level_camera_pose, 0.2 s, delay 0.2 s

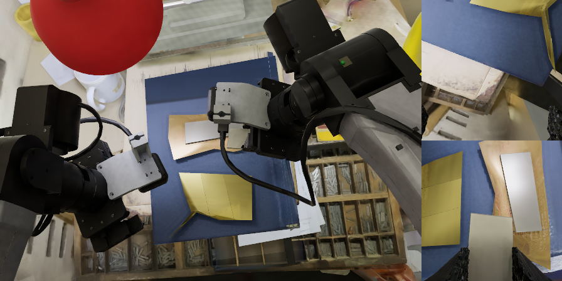R -17 506 196, -51 86 6, 8 -3 100, 34. L -214 517 110, 12 99 9, 46 2 -89, 93. Camera 710, -14 92 35, 99 15 0
R496627299449586506508497600034 L447629277512599509546502411093

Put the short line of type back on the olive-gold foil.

R488632287450587498498501600030 L431632280509599505551500414094
